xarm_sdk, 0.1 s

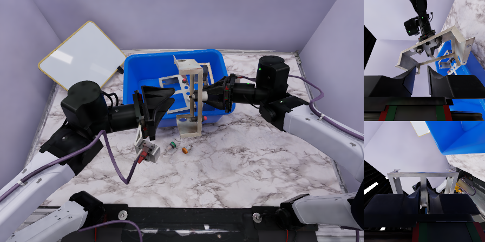R 298 -19 262, 22 96 -20, -56 -5 -83, 15. L 252 62 307, 26 -96 -9, -12 6 -99, 34. Camera -24 32 715, 47 0 -89, 1 -100 1
right.set_servo_cartesian([298.3, -19.3, 262.2, -103.8, 31.7, -20.0])
right.set_gripper_position(145)
left.set_servo_cartesian([252.3, 61.8, 306.7, -95.3, -5.5, -164.5])
left.set_gripper_position(320)

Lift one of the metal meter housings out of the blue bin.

right.set_servo_cartesian([303.4, -20.9, 253.0, -105.0, 33.9, -21.5])
right.set_gripper_position(0)
left.set_servo_cartesian([244.7, 58.3, 301.7, -94.6, 8.3, -172.7])
left.set_gripper_position(325)
